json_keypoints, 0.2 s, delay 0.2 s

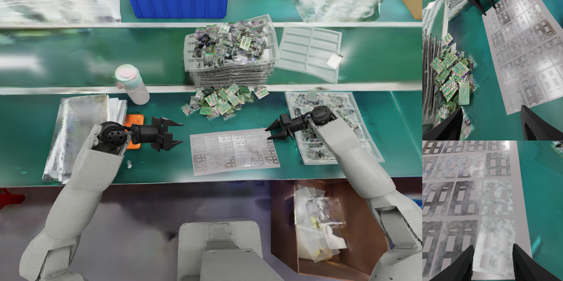R 583 -216 14, -11 82 -57, 99 10 -5, 37. L 531 163 163, 24 -79 -57, -83 13 -54, 56. Camera 294 72 715, 35 -3 -94, -3 -100 2
{"right": {"points": [595.8, -313.8, 82.3, 554.0, -218.5, 15.9, 611.1, -213.0, 12.8]}, "left": {"points": [501.7, 257.4, 231.4, 499.1, 168.1, 142.7, 562.2, 158.0, 183.5]}}

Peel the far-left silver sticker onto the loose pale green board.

{"right": {"points": [596.8, -314.4, 76.9, 558.6, -219.6, 9.2, 608.7, -215.2, 5.9]}, "left": {"points": [535.9, 210.4, 242.2, 530.8, 119.7, 154.3, 600.6, 114.3, 191.8]}}
